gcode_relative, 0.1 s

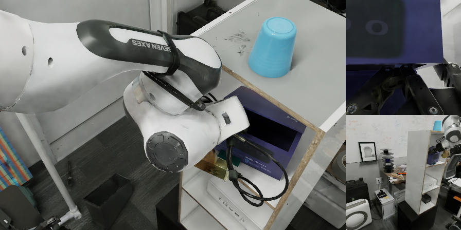R 660 -52 96, 79 23 -56, -29 96 0, 36. Camera 197 -353 745, 43 46 -78, 73 -68 0

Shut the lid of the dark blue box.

G91 G1 X-0.9 Y-0.5 Z1.2 A0.0 B0.0 C0.0 S35.8
